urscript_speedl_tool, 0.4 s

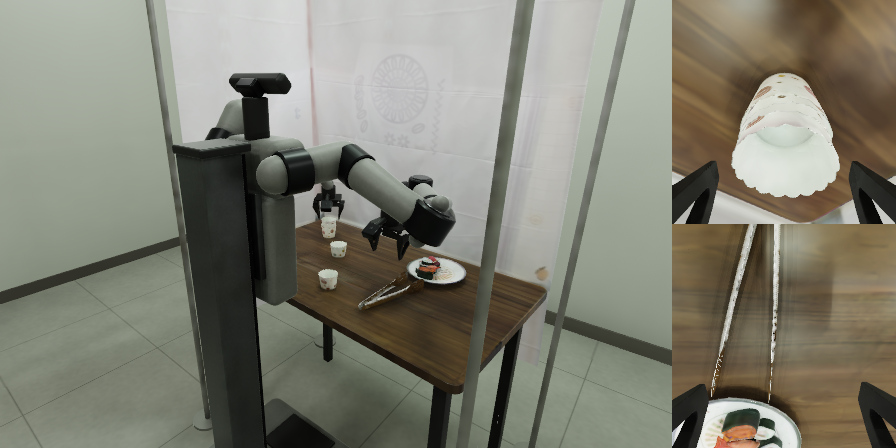R 152 487 1097, -3 100 2, -76 -4 65, 89. L -28 541 1567, 1 99 14, -100 0 8, 78. Camera 625, 0 34 94, 100 0 0

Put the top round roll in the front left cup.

speedl(in_tool([-0.110, -0.006, 0.019, 0.02, -0.05, 0.33]), a=5) # right
rq_move(3) # right
speedl(in_tool([-0.013, 0.010, -0.099, 0.00, 0.00, 0.00]), a=5) # left
rq_move(31) # left
